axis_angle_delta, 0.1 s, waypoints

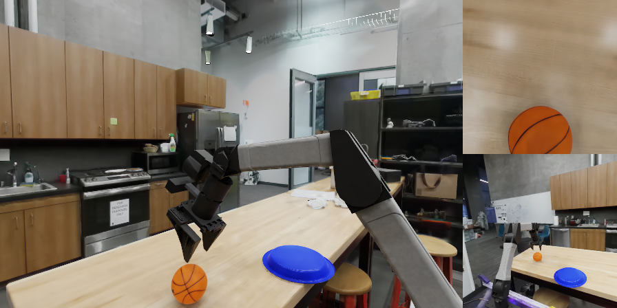R 499 66 124, 50 10 -86, 13 -99 -4, 72. Camera 84 473 406, 61 -79 -7, -79 -62 2

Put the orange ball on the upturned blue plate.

position: -0.6 -0.3 -2.5; rotation: -0.51 0.86 -0.08 4.7; gripper: 7.4
